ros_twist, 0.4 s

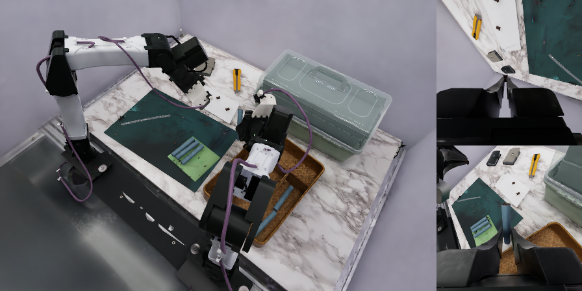R 377 -106 144, 43 81 -40, 77 -56 -30, 17. L 400 140 189, 49 4 -87, -85 24 -47, 4. Camera -58 -349 831, 41 32 -85, 62 -79 0

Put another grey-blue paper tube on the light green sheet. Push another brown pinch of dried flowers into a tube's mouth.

right_twist: {linear: {x: 0.018, y: 0.099, z: -0.012}, angular: {x: 0.25, y: -0.24, z: 0.33}}
right_gripper: {position: 0.009}
left_twist: {linear: {x: -0.012, y: 0.002, z: 0.034}, angular: {x: 0.33, y: -0.03, z: -0.28}}
left_gripper: {position: 0.000}
